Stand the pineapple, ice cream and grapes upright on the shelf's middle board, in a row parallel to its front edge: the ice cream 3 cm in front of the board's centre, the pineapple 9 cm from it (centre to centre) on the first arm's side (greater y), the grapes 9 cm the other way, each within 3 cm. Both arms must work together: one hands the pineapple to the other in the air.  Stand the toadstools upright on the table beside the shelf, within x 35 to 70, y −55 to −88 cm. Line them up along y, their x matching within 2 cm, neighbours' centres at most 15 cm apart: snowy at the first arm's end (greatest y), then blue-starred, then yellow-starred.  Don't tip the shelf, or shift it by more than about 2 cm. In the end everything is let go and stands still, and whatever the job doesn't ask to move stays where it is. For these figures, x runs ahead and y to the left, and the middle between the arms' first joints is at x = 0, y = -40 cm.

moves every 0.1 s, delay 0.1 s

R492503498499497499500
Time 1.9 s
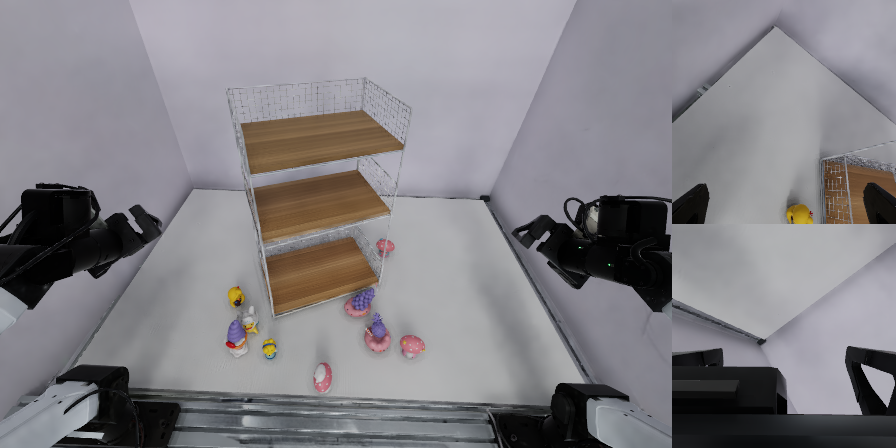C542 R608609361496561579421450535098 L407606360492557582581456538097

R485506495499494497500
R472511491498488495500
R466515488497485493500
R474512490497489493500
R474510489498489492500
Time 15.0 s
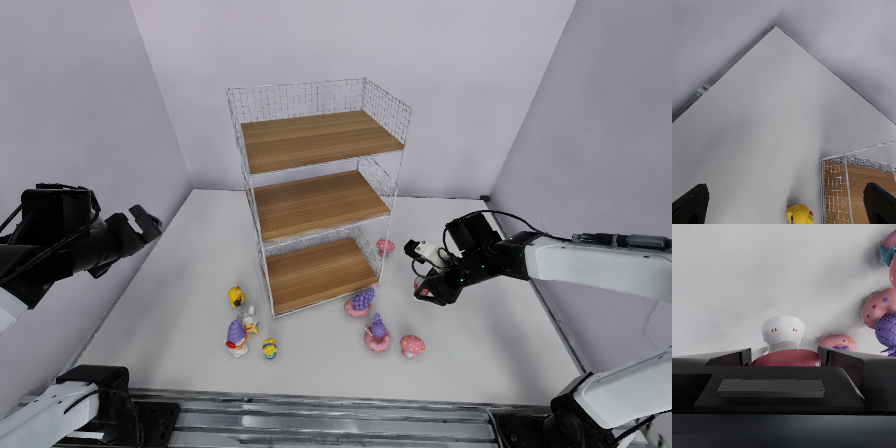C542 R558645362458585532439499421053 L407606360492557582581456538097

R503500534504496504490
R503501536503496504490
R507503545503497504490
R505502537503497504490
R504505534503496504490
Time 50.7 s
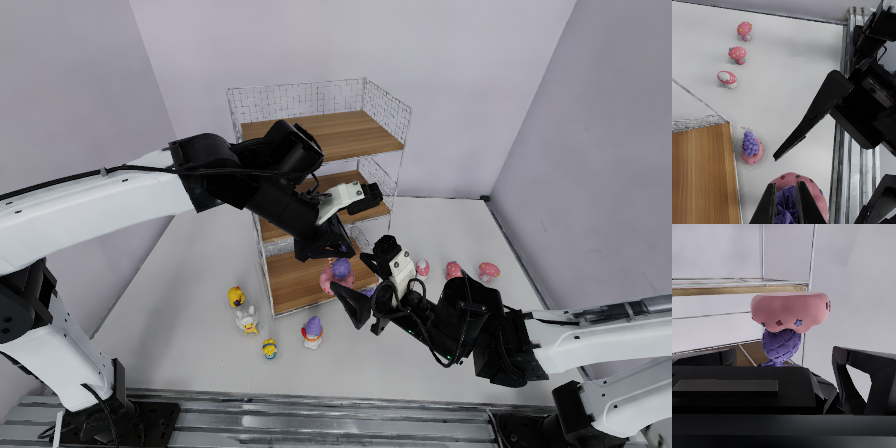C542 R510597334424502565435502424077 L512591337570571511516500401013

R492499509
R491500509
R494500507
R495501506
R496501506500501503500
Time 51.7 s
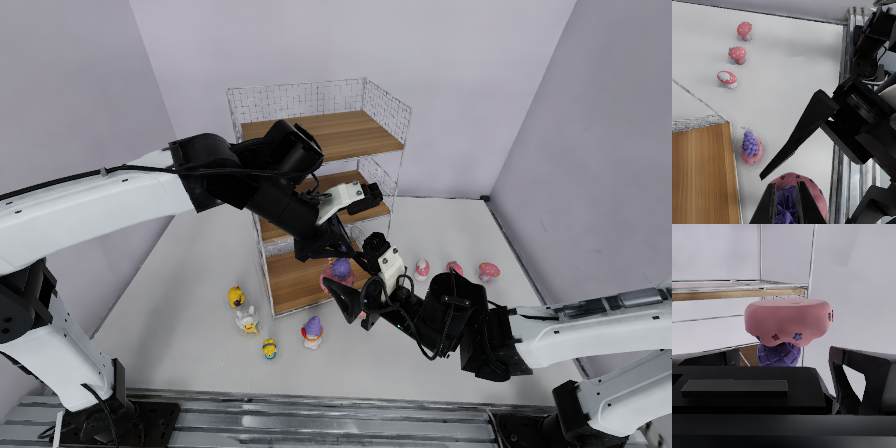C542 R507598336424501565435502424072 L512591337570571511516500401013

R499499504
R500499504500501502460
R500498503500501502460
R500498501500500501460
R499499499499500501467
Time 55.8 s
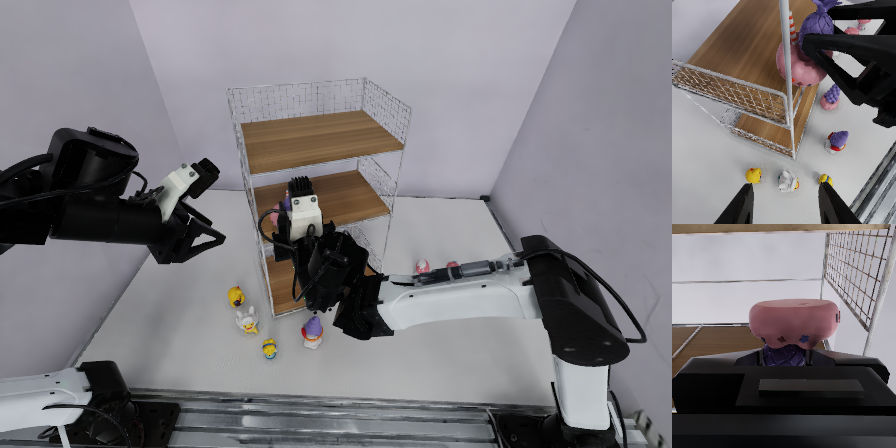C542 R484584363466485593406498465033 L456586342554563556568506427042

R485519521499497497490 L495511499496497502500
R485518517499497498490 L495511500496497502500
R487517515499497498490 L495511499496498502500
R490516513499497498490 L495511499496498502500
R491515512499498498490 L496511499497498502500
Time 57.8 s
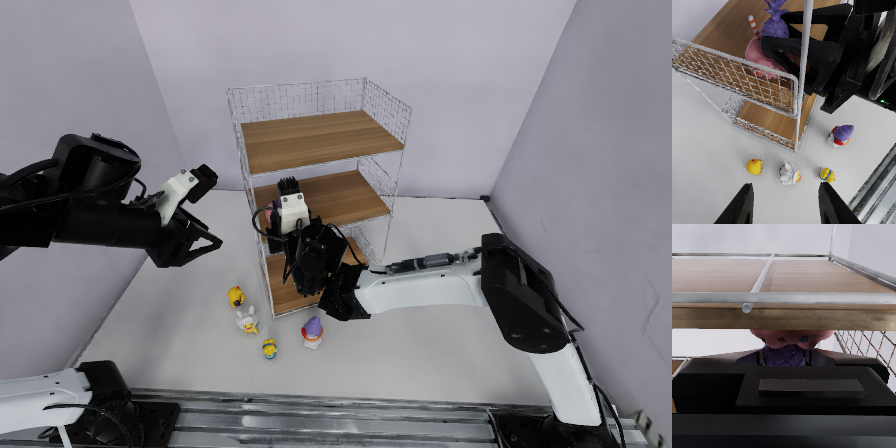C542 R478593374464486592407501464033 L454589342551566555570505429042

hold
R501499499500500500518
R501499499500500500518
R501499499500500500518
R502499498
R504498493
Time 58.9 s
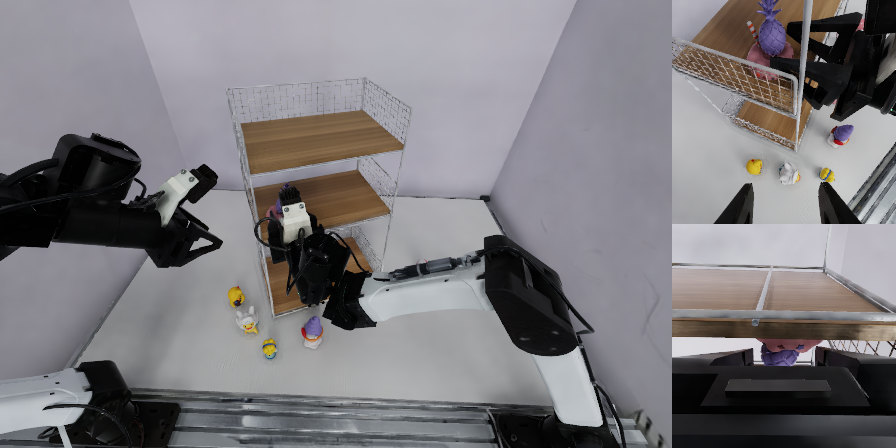C542 R480596369462489592408503462050 L454589342551566555570505429042

R528491461500503504500
R531507466499504502506
R529519468498505501506
R527524471498505502500
R525527473498505502511
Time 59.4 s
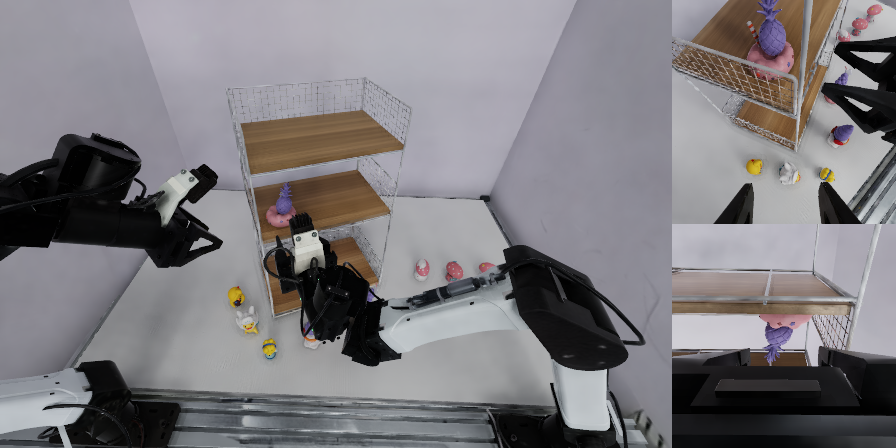C542 R486600355461490592408503461055 L454589342551566555570505429042

R523527474498504503511
R521529475498504503507
R517521481498504503500
R516528481497504502509
R515537480497504500509
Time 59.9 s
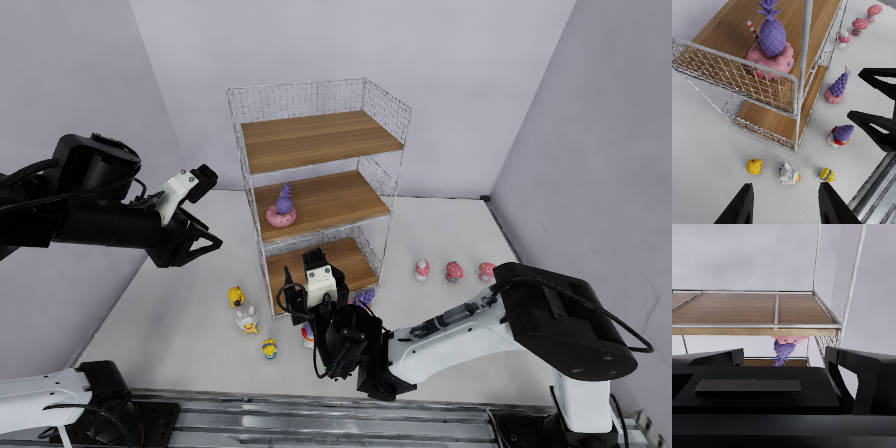C542 R491609346463491592407501462066 L454589342551566555570505429042

R515549477496504498506
R512544481497503497500
R513542481497503498500
R515539481497503500500
R517544477497504500500
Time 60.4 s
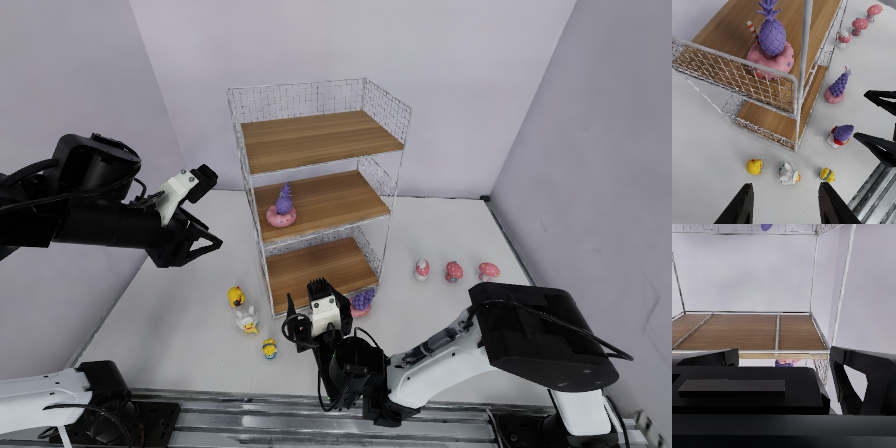C542 R493621340463494593407501463073 L454589342551566555570505429042

R514538480497503498500
R515538481497503498500
R516534483497504499500
R516535483498504500500
R515536483498503498500
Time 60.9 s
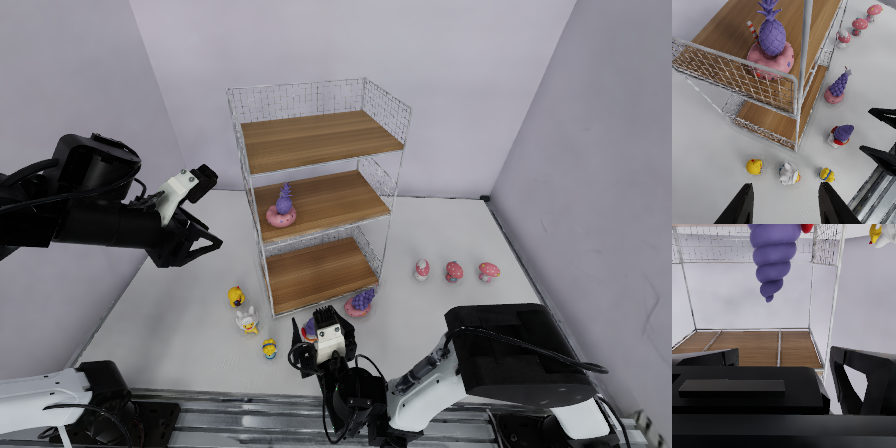C542 R495632333464497593407499464073 L454589342551566555570505429042

R515531486498503498500
R515523490498503498500
R514519491499504499500
R513519492499503498500
R512521491499503497500
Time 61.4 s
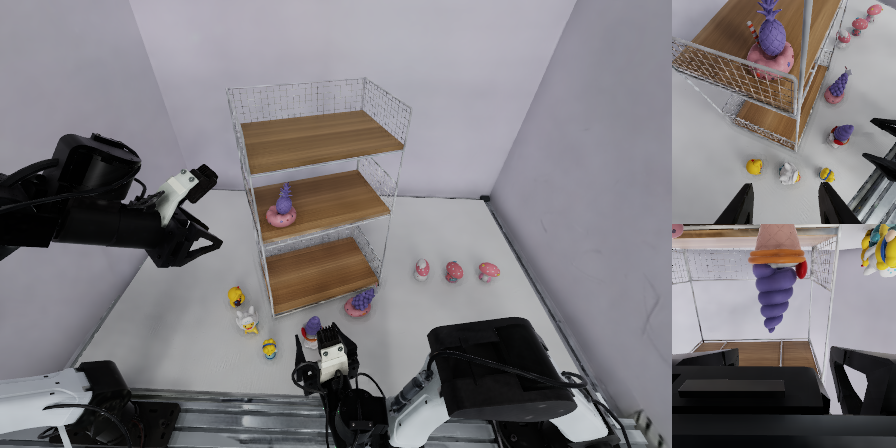C542 R497640329465498594406498465073 L454589342551566555570505429042

R512519492499502497500
R512517492499503497500
R512518492499502497500
R512517494499502496500
R511514495500502496500
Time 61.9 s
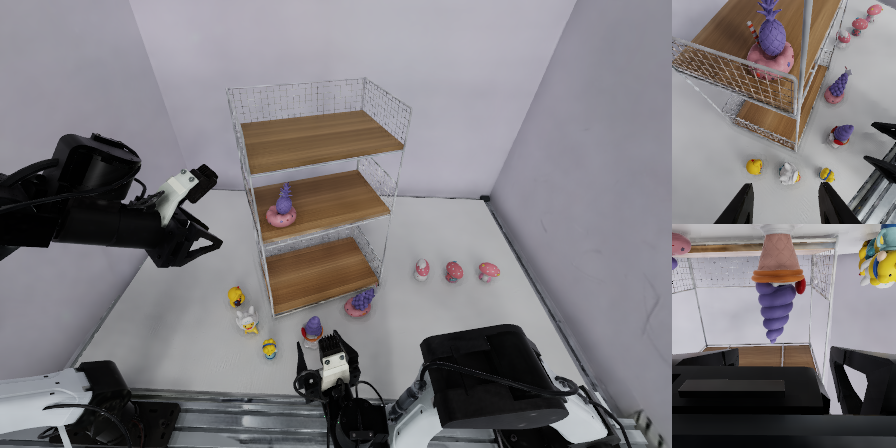C542 R497643327465499594406497465073 L454589342551566555570505429042

R511512496500502496500
R510512496500502496500
R510511496500502495500
R510511496500502495500
R509510497500502496500
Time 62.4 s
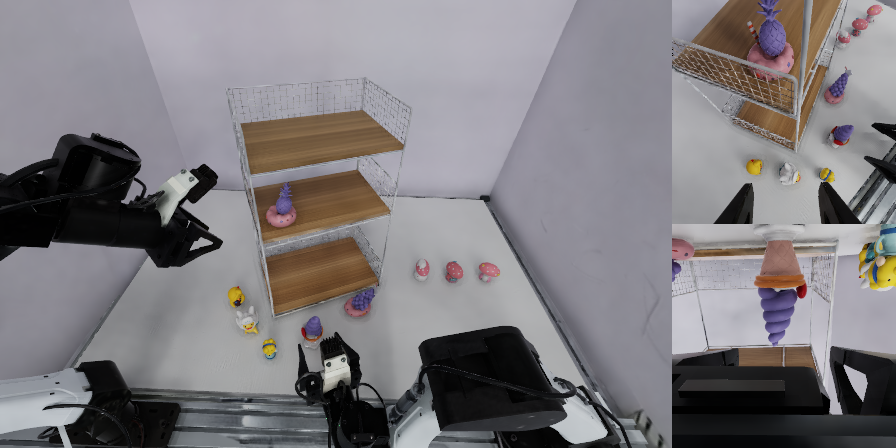C542 R498644327466499594406497466073 L454589342551566555570505429042

R506507499500502497500
R503503500
hold
hold
hold
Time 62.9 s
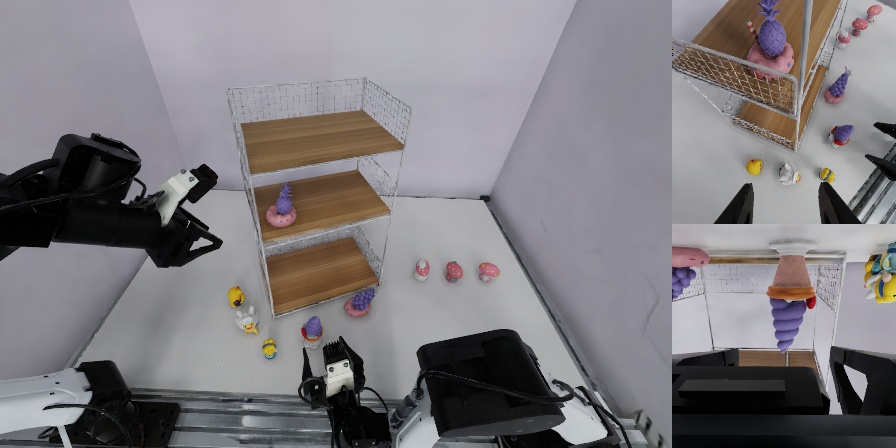C542 R500646326467500595405500467073 L454589342551566555570505429042

hold
R493501510500498500500
R487502520500496499500
R483505530500497499500
R481507539
R482507535500498501500
R485507527500498501500
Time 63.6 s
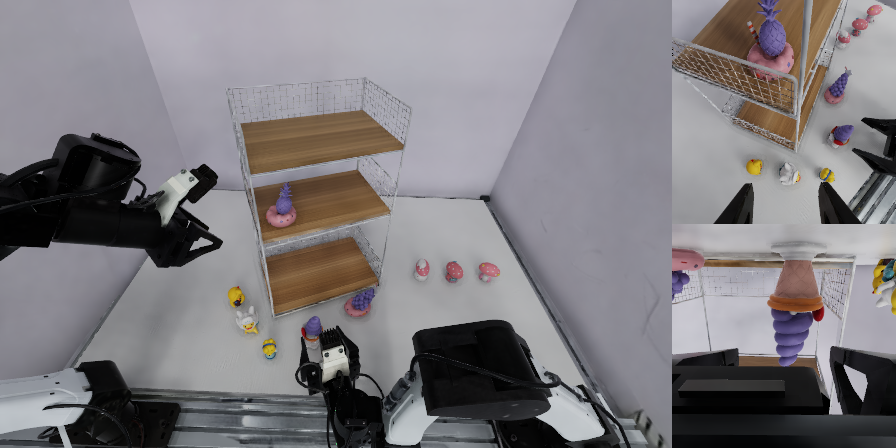C542 R498648334468501595405502468073 L454589342551566555570505429042

R487505516500498502500
R489503510500498502500
R491500508500498502495
R493499507500498502495
R493497507500498503490
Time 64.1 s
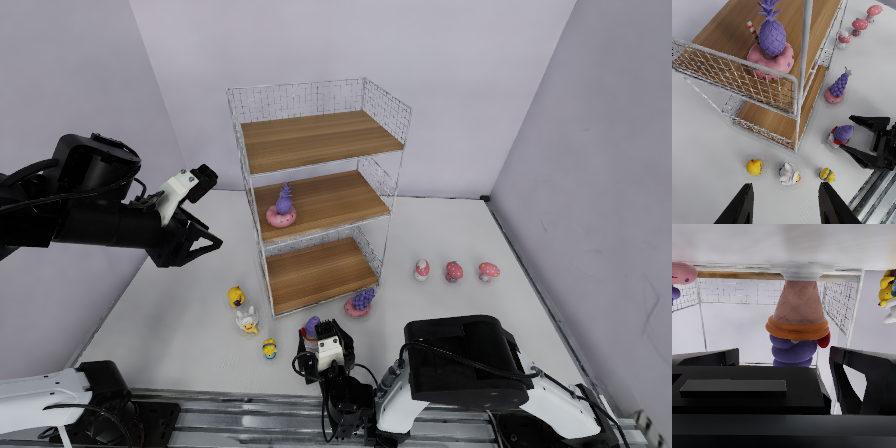C542 R497651339468501595405503468071 L454589342551566555570505429042

R493497506500499503493
R493497505500499503489
R494497505500499502493
R495498505
R497499503
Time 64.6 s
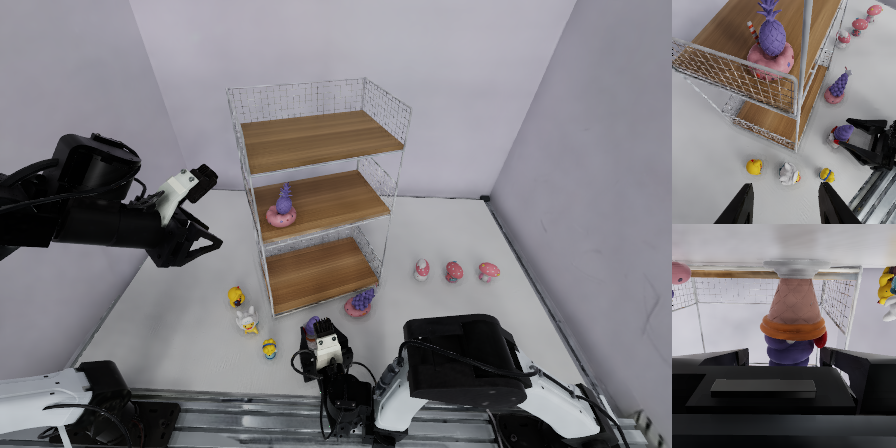C542 R496650340468501595405501468057 L454589342551566555570505429042

R498499501
hold
R499501499500500500460
R500500499500500500460
R500501499500500500460
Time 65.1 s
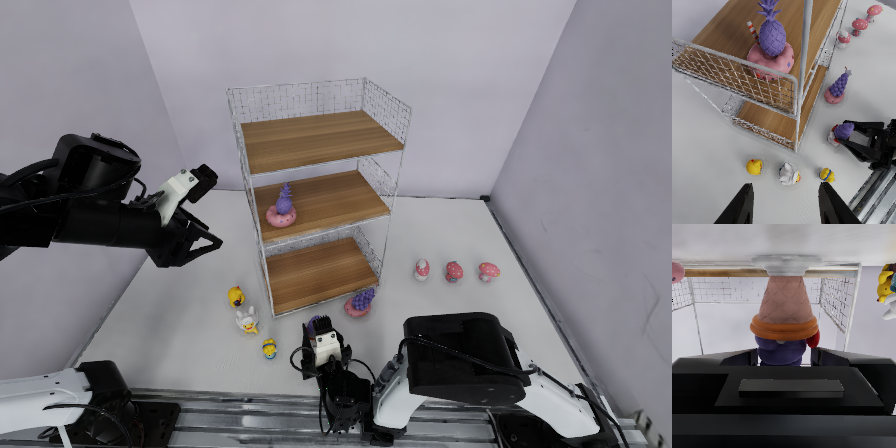C542 R495650340467500594406500467039 L454589342551566555570505429042

R501501499500500500467
R501501499500500500467
R501501500500500500467
R501500500
R501499500
R501489499
R501479500
R502468500
R502458500
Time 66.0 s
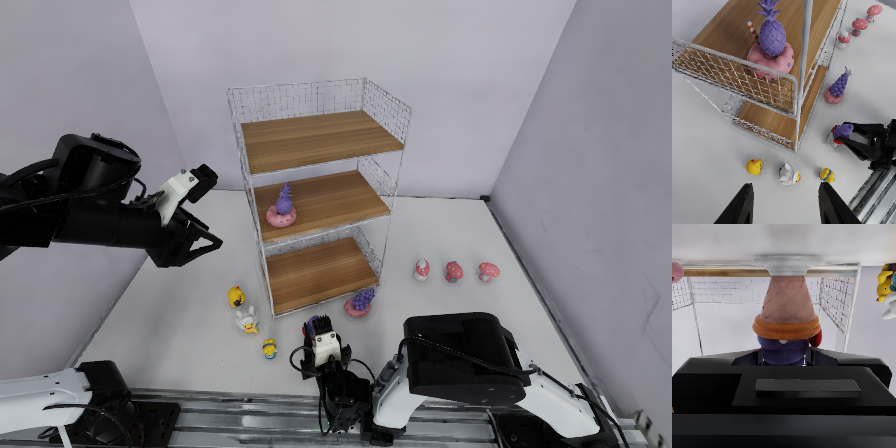C542 R495650340467501594406501467034 L454589342551566555570505429042

R501454499
R500454499501500504490
R501468499
R502479500
R503484500
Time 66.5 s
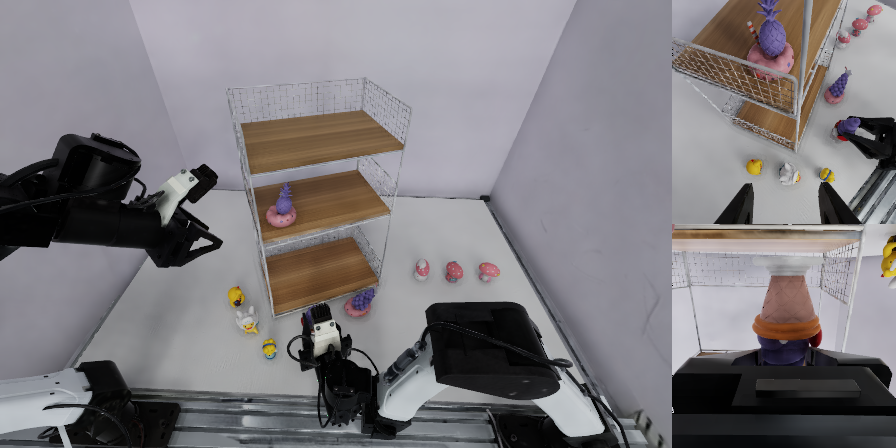C542 R494641340467501594406501467034 L454589342551566555570505429042

R503484500
R503483499
R503483499
R502483499
R501485500
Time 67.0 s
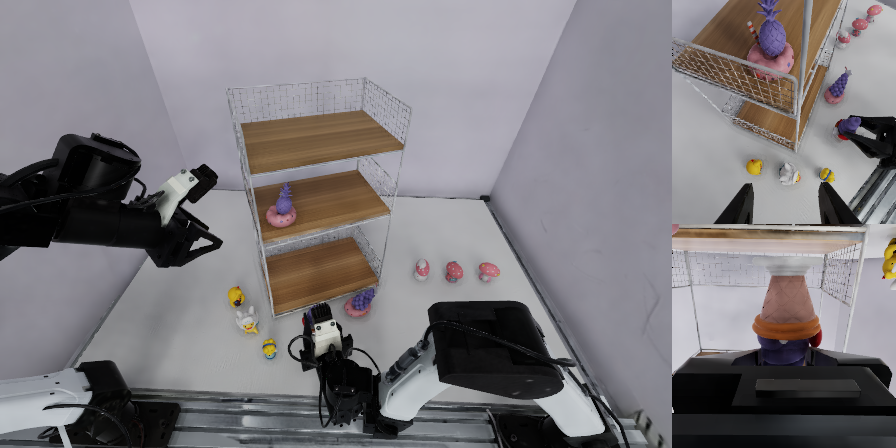C542 R495640340467501594406502467034 L454589342551566555570505429042

R500492500
hold
R501503500
R500503500
R500503500
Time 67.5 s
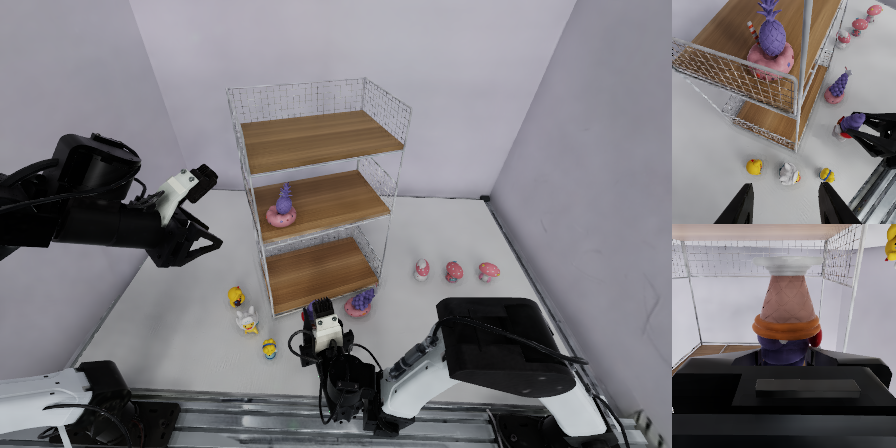C542 R495636341467500594406500467034 L454589342551566555570505429042

R500503500
R500503500
R500503500
R500503500
R500503500
R500503500
R502493503
R505484505
R510465509502499500490
R513444514503499501490
R515426519504499503490
R515420521504499504490
R515426519504498501490
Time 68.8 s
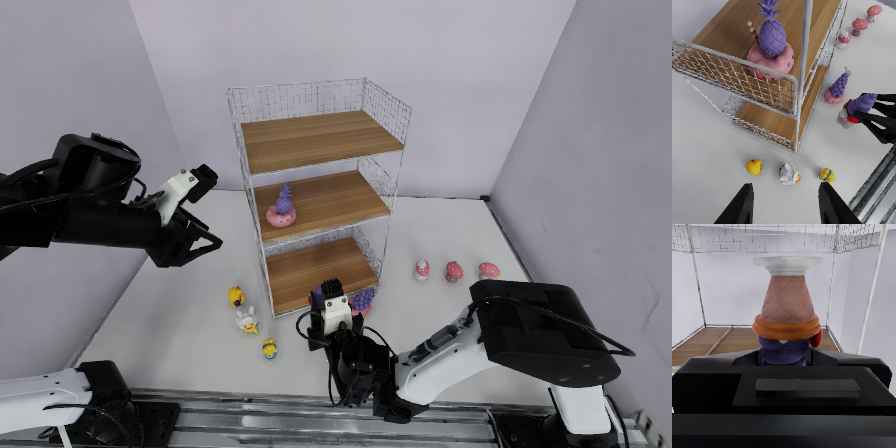C542 R500622344468497595405499468034 L454589342551566555570505429042

R514434518504497498490
R513439519503496496490
R512440520503496495490
R509440523503496496490
R505439525504496497490
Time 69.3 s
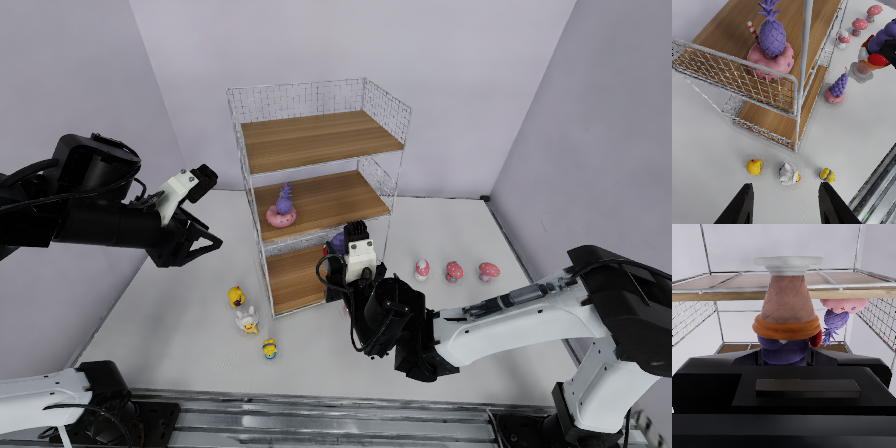C542 R507596352468492594405498468034 L454589342551566555570505429042

R497451529503495498490
R492465531502495498490
R485482536501496497490
R481493537501496498490
R478501535500496498490
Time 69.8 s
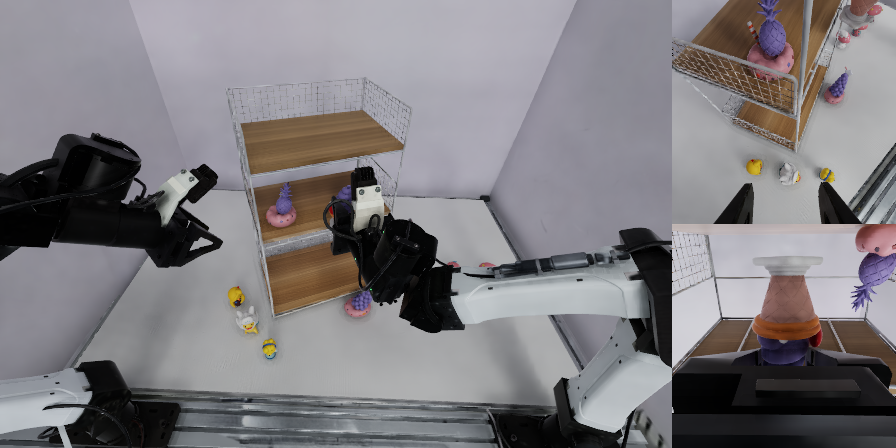C542 R508580364467489594406499467034 L454589342551566555570505429042

R477510531500496498490
R480509525499496499490
R483503521500496502490
R486498518500496503490
R490495513501497504490
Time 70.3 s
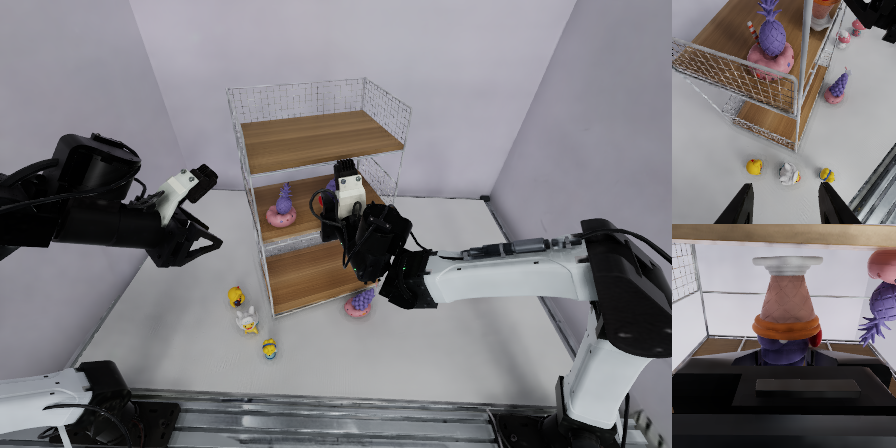C542 R503585375466491594406503466034 L454589342551566555570505429042

R491496511501498504490
R491497510501498503490
R491497511501498504490
R493496513501498504490
R494496511501499504490
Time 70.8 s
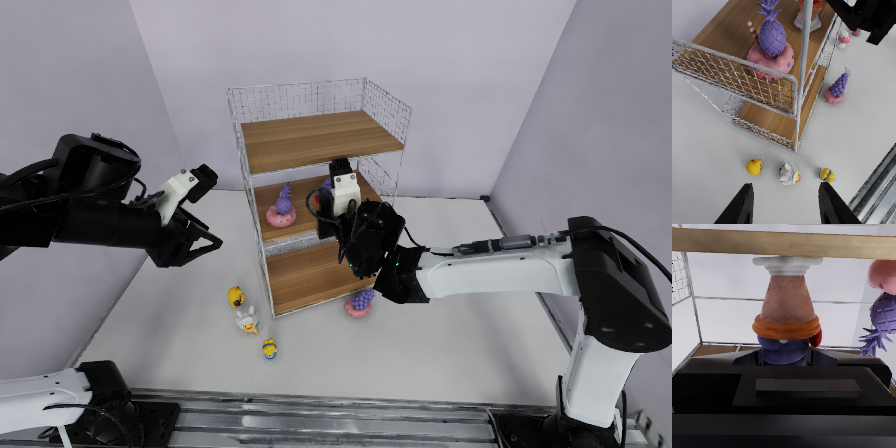C542 R501586378464491593407504465034 L454589342551566555570505429042

R494497511500499504490
R493498510500499504490
R493498509500499504490
R494498508500499503490
R495499506500499503490
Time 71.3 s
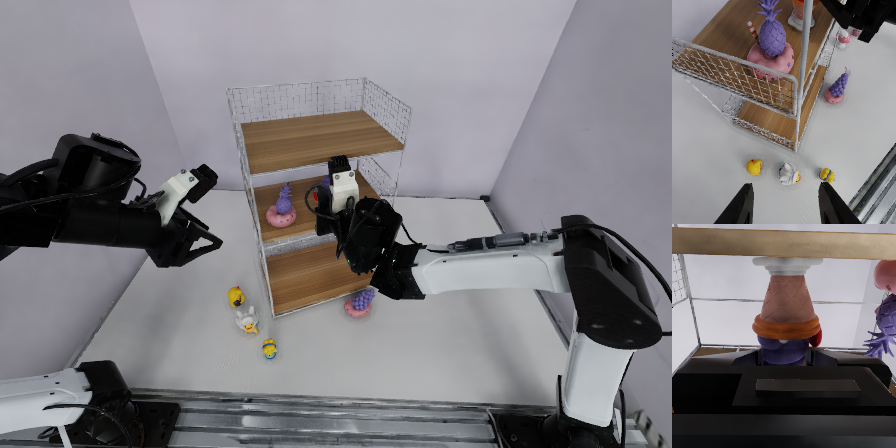C542 R500586380465491593406503465034 L454589342551566555570505429042

R496499506
R496499506500499503490
R496499506
R496499505
R498499502
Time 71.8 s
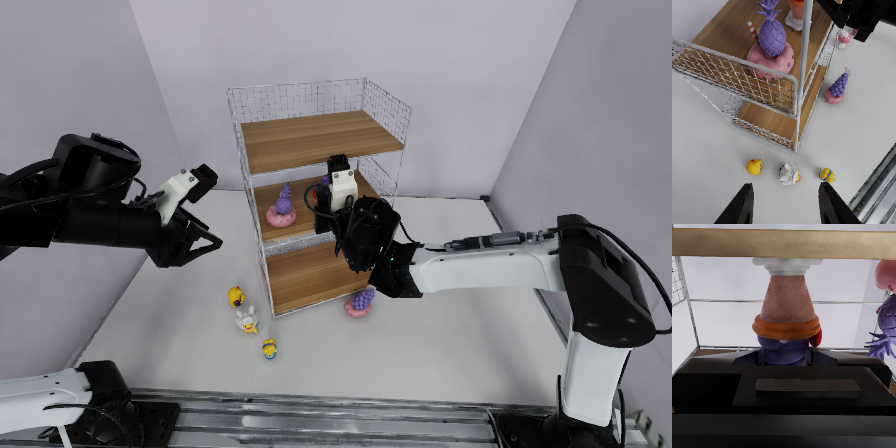C542 R499586381464490593407501464034 L454589342551566555570505429042

hold
hold
hold
R500499499500500500517
R500499499500500500517
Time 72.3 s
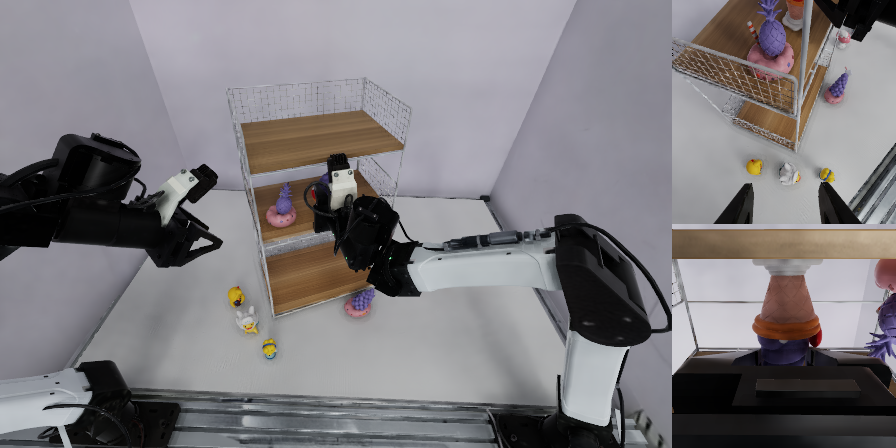C542 R499586381464490593407500464034 L454589342551566555570505429042

R500499499500500500516
R500499498
R502498494
R504497489
R510495476
R517494464
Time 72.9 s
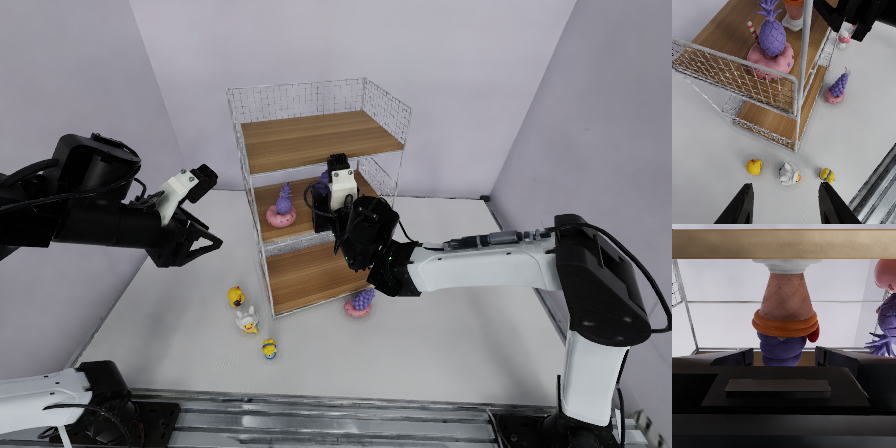C542 R499587381464490593407500464050 L454589342551566555570505429042

R518491461
R522487462501501502500
R526491467500503502500
R530511473498504500500
R528526476497504499500
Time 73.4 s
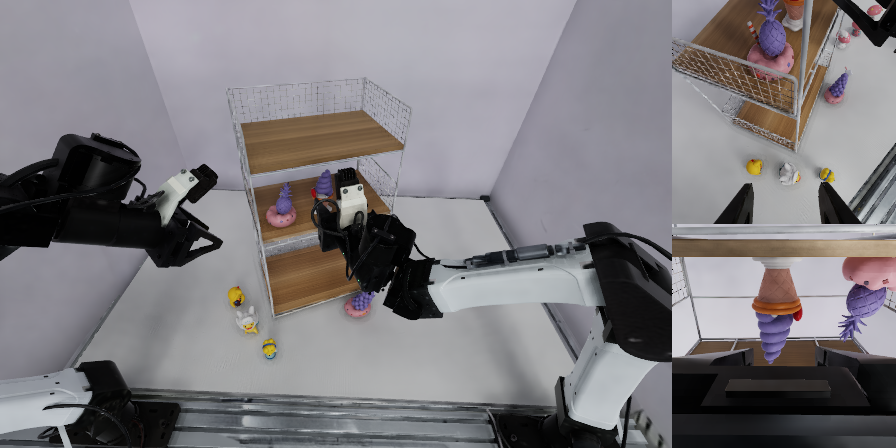C542 R503587369461492592408501461050 L454589342551566555570505429042

R525528481497504499500
R524532484496504500514
R524531485496504501514
R525531485496504502509
R525532485496504502511
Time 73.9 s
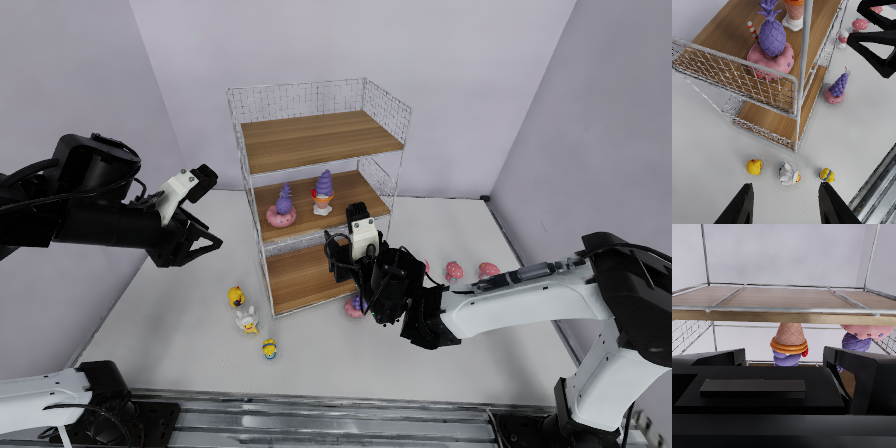C542 R509602363462499593408504462063 L454589342551566555570505429042

R524533485496504503511
R524534485496503503507
R523538486496503502508
R523542486495503501508
R521545486495504500506
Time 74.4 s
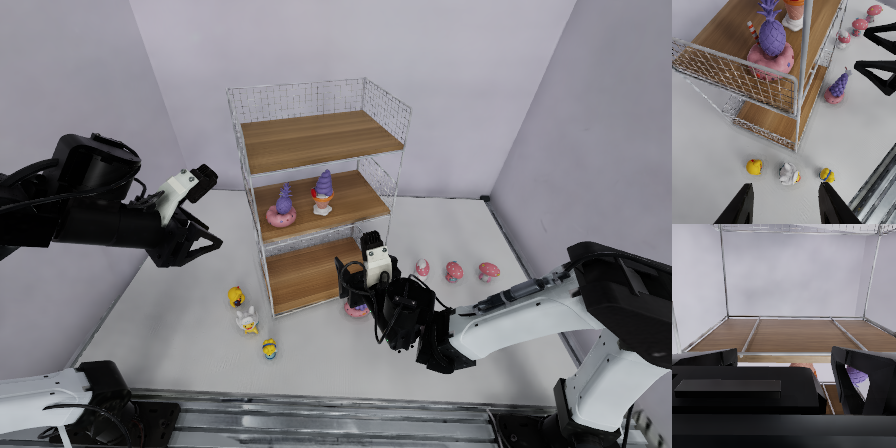C542 R516615358463504593407501463077 L454589342551566555570505429042

R521548486495504499500
R522548486495504499500
R523546487495504499500
R523543487495504499500
R522537488496504500500
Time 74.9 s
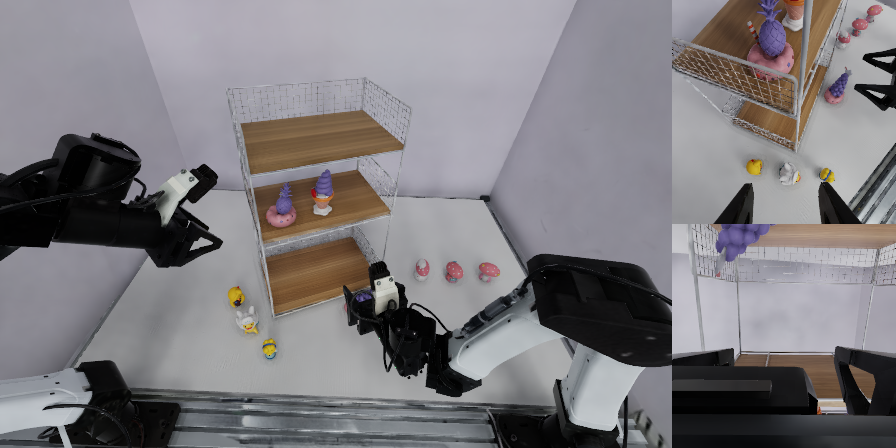C542 R521633354464511593407501464080 L454589342551566555570505429042

R520532489497503500500
R519527490498504500500
R517521492498504500500
R515517493499504500500
R515514494499503500500
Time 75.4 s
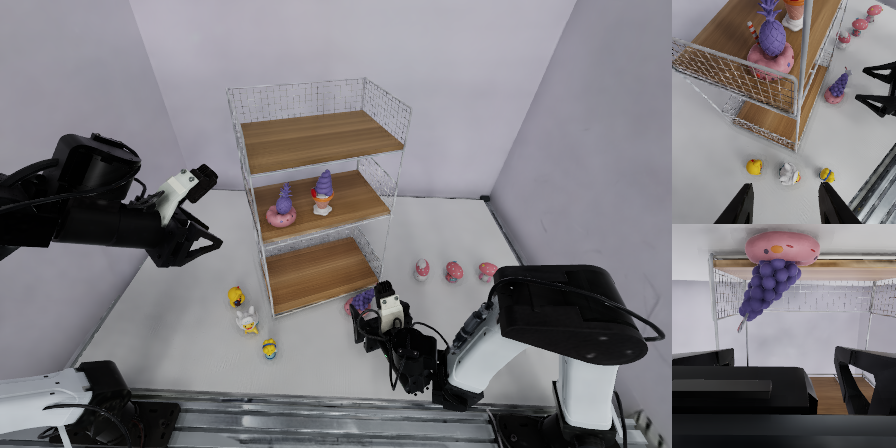C542 R525644351464515592407500464080 L454589342551566555570505429042

R515514494499503499500
R515513494499503498500
R513512494499503498500
R513513494499503498500
R514513495499503497500
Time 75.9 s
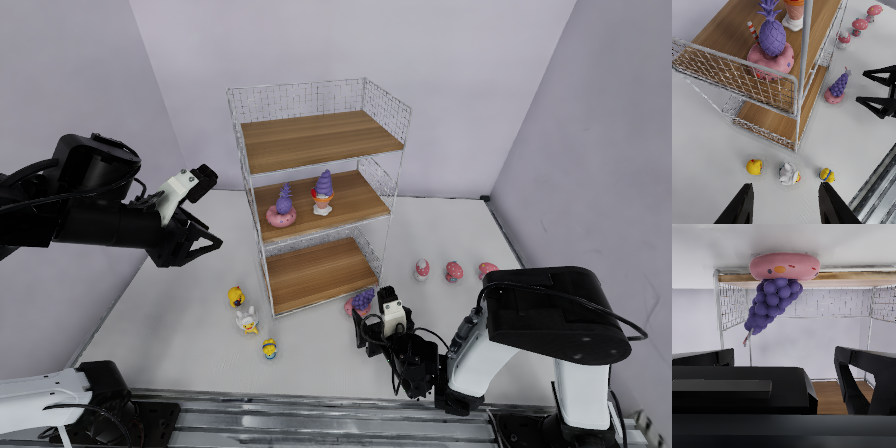C542 R526647350464516592407498464080 L454589342551566555570505429042

R514511495500503497500
R513507496500503497500
R512505497501503497500
R512504497501503497500
R512504497501503497500
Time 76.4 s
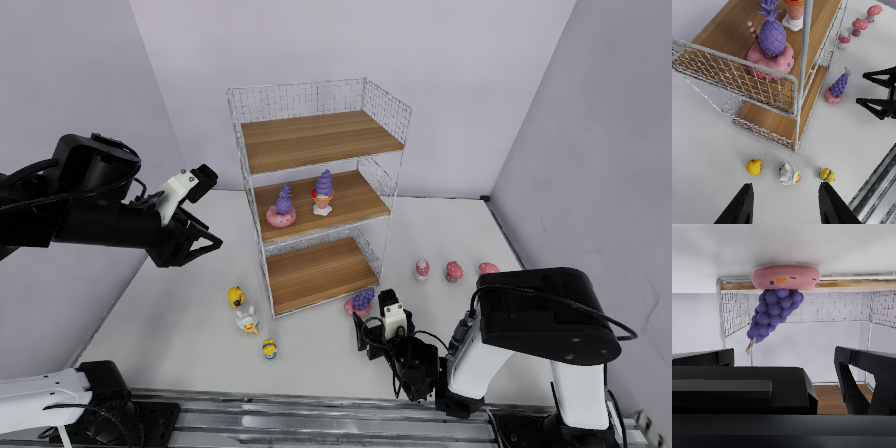C542 R527649349464517592407498464080 L454589342551566555570505429042

R510505497500503497500
R506503499500502498500
R503501500
R502501500
hold
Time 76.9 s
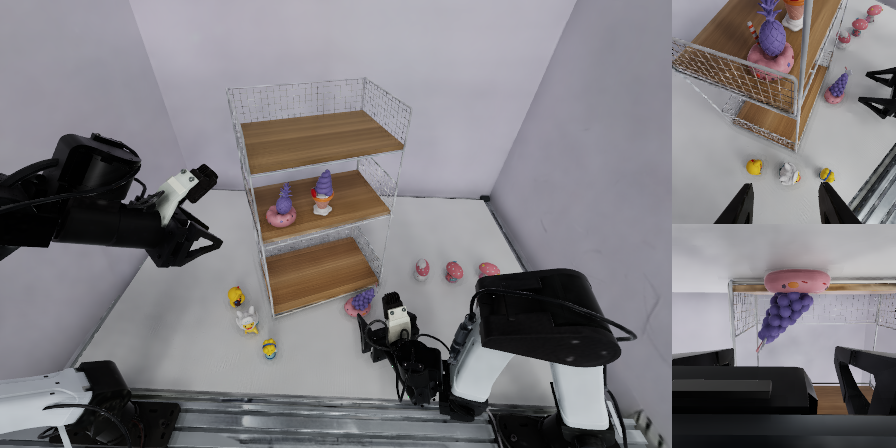C542 R530650348467517593406499467081 L454589342551566555570505429042

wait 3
R493503509500498499500
R487505519500496499500
R483509529500496500500
R480509538501497501500
R481506533501498502500
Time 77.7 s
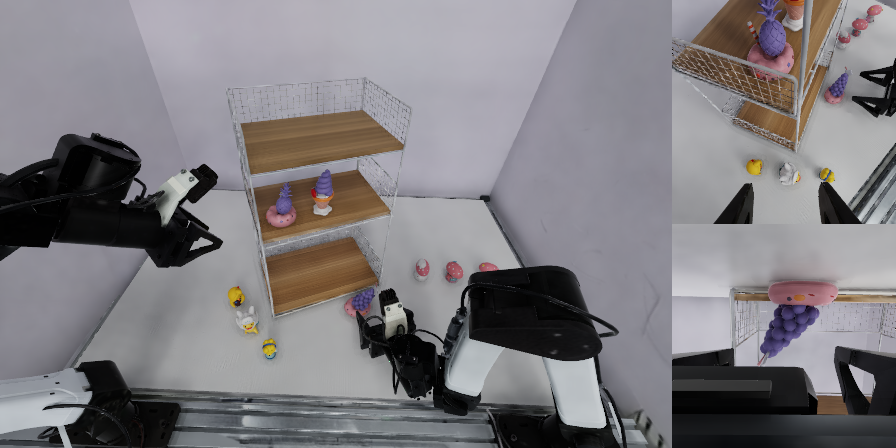C542 R529653353468519593405501467081 L454589342551566555570505429042

R483504526502497502500
R486500517502497503500
R489500512502497502500
R491497509502498502492
R491494507502498503492
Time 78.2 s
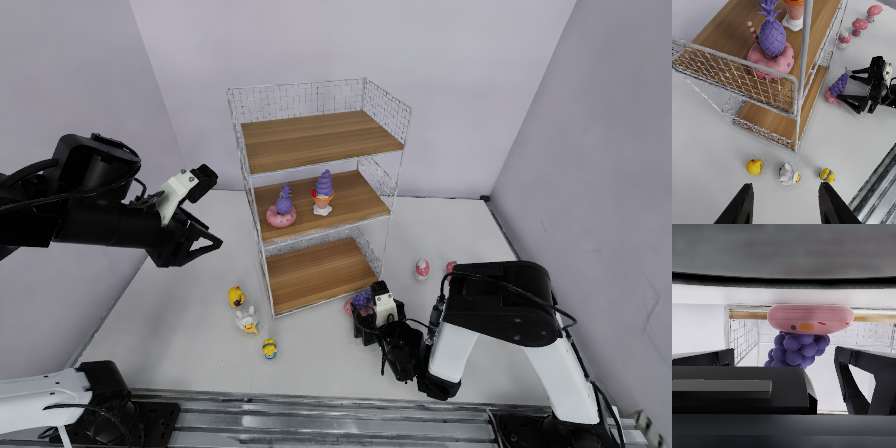C542 R527658361469520593405502468080 L454589342551566555570505429042

R492493506502498503489
R492493506502498503495
R492493506502498503492
R492493506502498503494
R494494505502498503500
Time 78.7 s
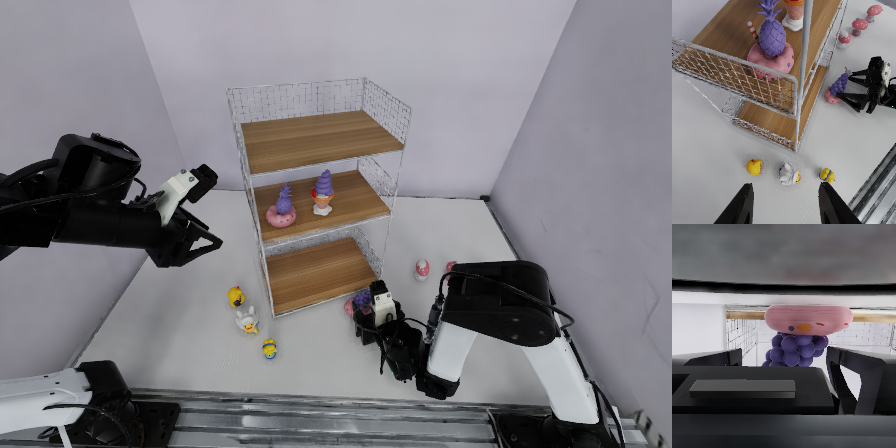C542 R526657361469519593405502468066 L454589342551566555570505429042

R496496503
R498499500
hold
R499499500500500500460
R500500500500501500460
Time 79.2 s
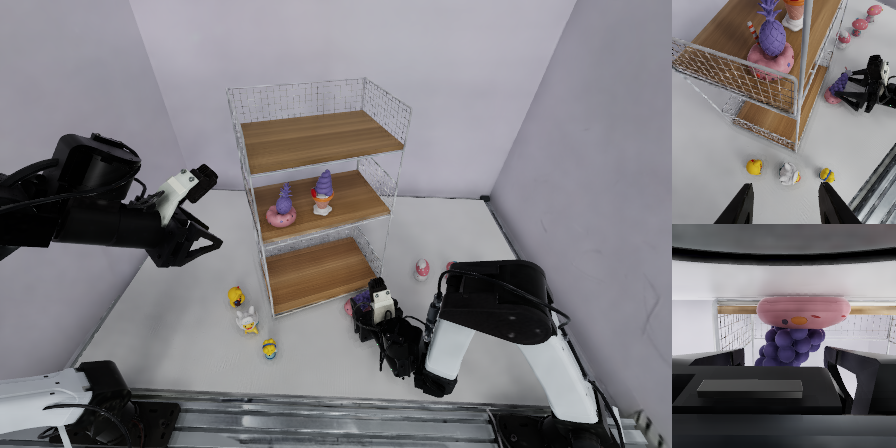C542 R525656362467517593406500466057 L454589342551566555570505429042

R500500500499500500460
R507515498497501492466
R507514497497501492466
R507514497497501492466
R507513498497501492490
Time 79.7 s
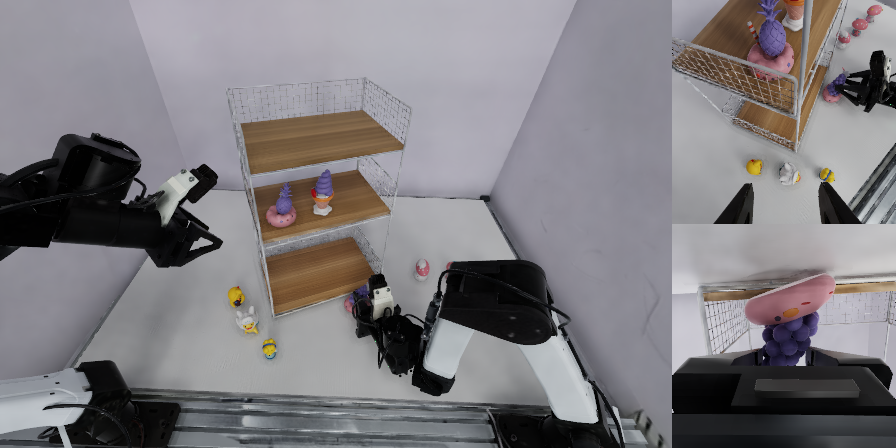C542 R523653363465512593406494466035 L454589342551566555570505429042

R507511498497501493490
R507501498497501493490
R507491498497501493490
R505480498498501494490
R503471499499501497490
R500467500
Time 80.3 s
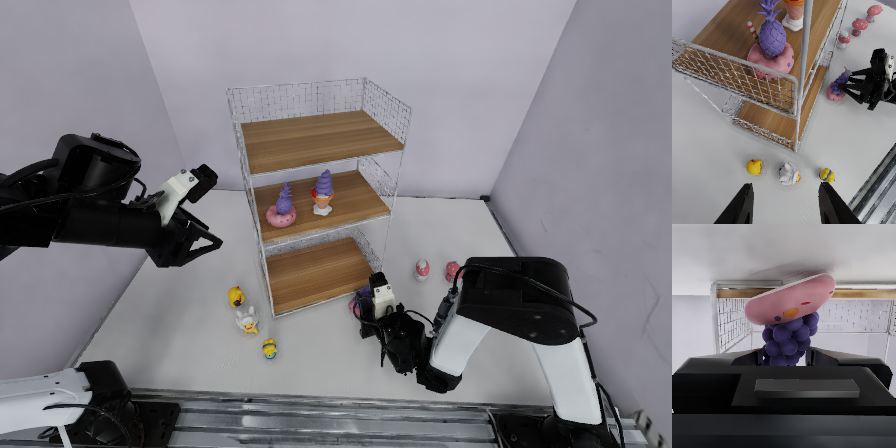C542 R525652362467519592406502466035 L454589342551566555570505429042

R497463502502501505490
R494464503504501509490
R493466503505501511490
R492468504505501513490
R491466504506501514490
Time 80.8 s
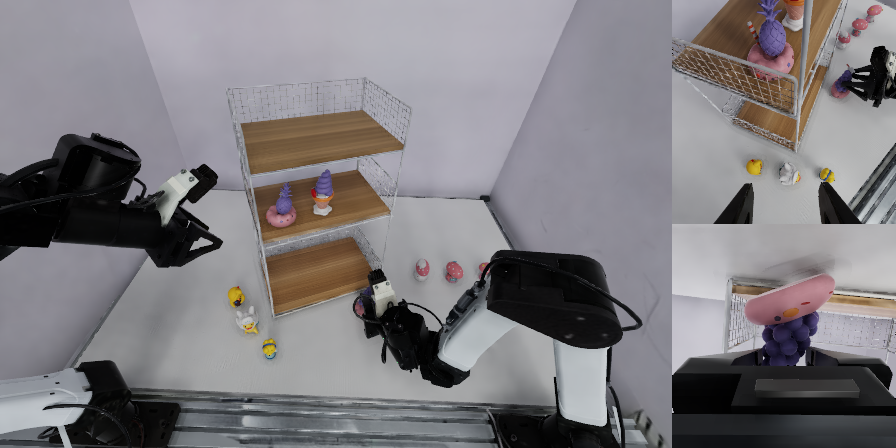C542 R527651361469527591407510465035 L454589342551566555570505429042

R490464504506501515490
R490465504506501515490
R491466504506501515490
R492471504506501513490
R493477504505501511490
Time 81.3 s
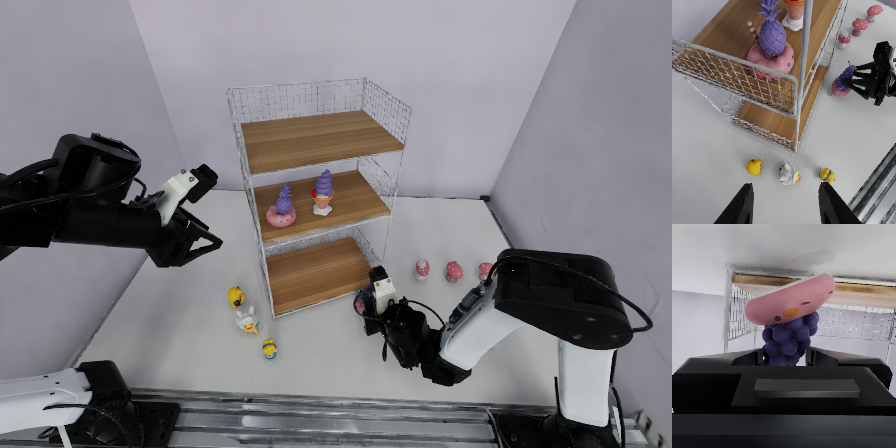C542 R527648362469524592406507466035 L454589342551566555570505429042

R494483503503500509490
R494488503502500507490
R496492501501500505490
R497496500
hold
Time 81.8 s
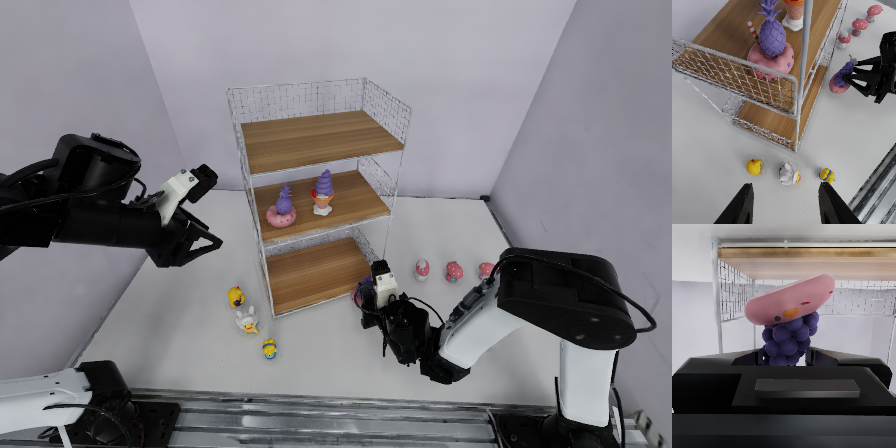C542 R525643363468518593406501467035 L454589342551566555570505429042

hold
hold
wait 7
R501494497501500499490
R502486495501501499490
R505468490503503499490
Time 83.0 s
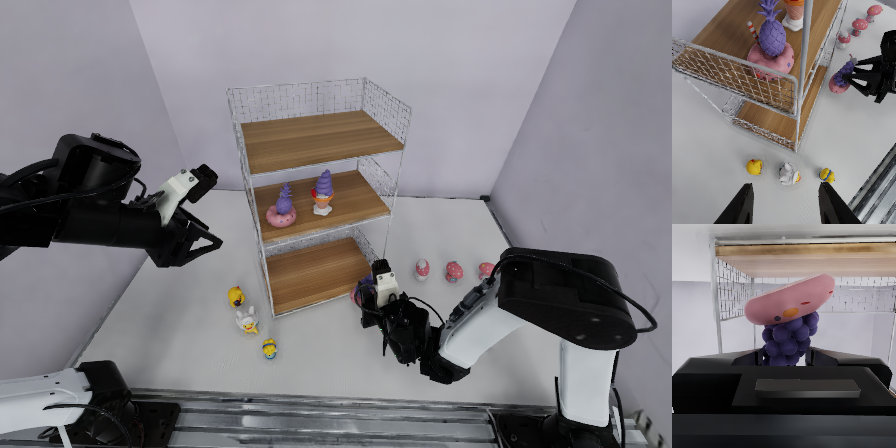C542 R525642363468517593405499467034 L454589342551566555570505429042

R507454486505505499490
R510443484506507498490
R512441486506508497490
R511442492506510495490
R508443496507511493490
